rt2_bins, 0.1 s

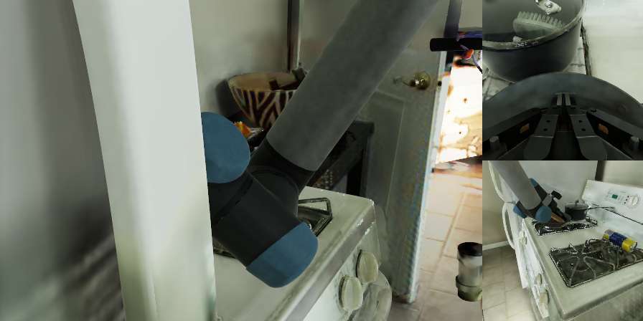R 619 312 71, 71 0 -70, 0 -100 0, 1. Camera 131 792 467, 44 -83 -35, -88 -47 0

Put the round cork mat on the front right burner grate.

0 127 128 128 127 136 128 255
